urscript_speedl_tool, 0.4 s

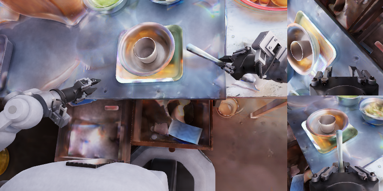R 61 692 264, -54 74 39, 58 0 81, 13. L -382 751 239, 33 82 47, -64 56 -53, 44. Camera 1059, -25 94 23, 97 25 0

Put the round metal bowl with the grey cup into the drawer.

speedl(in_tool([0.000, 0.000, 0.000, 0.00, 0.00, 0.00]), a=5) # right
rq_move(255) # right
speedl(in_tool([0.029, -0.120, 0.061, 0.01, 0.04, 0.03]), a=5) # left
rq_move(127) # left
